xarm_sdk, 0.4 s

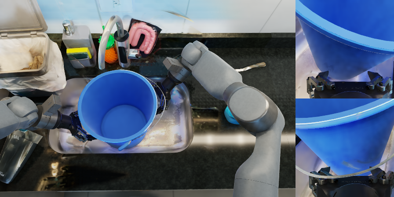R 510 -29 110, -44 58 -69, 89 40 -23, 95. L 420 183 114, 4 -63 -77, -90 -37 25, 96. Camera 153 -15 1019, 40 -1 -92, -1 -100 1
right.set_servo_cartesian([510.2, -28.9, 110.3, -161.8, -43.8, 101.5])
right.set_gripper_position(783)
left.set_servo_cartesian([420.4, 183.5, 113.9, 161.9, -35.6, -57.0])
left.set_gripper_position(788)

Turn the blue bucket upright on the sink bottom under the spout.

right.set_servo_cartesian([511.8, -31.0, 109.7, -162.4, -43.7, 101.5])
left.set_servo_cartesian([419.9, 185.4, 113.2, 162.0, -35.4, -57.0])
left.set_gripper_position(779)
